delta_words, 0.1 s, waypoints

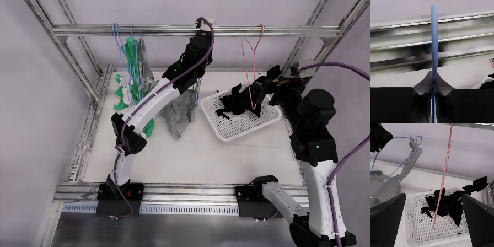R 262 499 440, -22 1 98, 98 1 22, 88. L 67 529 650, 21 8 97, 98 0 -21, 4. Camera 957, -1 87 50, 100 1 0

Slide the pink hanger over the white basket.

R down 1 tipaway 0 open 1 L right 23 near 3 tipaway 0 close 4
